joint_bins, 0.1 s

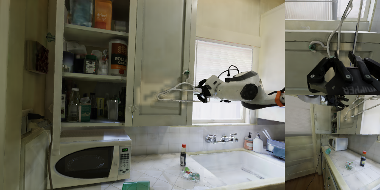R joints 55 -31 -68 -107 -148 167 29, 648 -266 590, 94 -33 3, 2 -2 -100, 35. Camera 104 509 558, 83 -55 -1, -55 -83 4

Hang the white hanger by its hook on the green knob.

129 126 128 127 129 127 126 108
